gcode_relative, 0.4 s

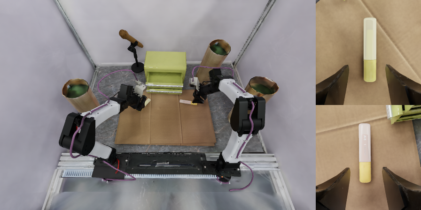R 401 -162 80, 10 71 -70, 99 -14 0, 52. L 347 180 67, 57 -38 -73, -55 -84 1, 56. Camera -98 6 853, 49 7 -87, 8 -100 -3

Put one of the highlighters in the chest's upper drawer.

T1 G91 G1 X2.7 Y6.4 Z-18.8 A-0.1 B0.0 C-0.1 S52.5
T2 G91 G1 X8.9 Y-3.4 Z-18.1 A0.0 B-0.1 C-0.2 S56.0
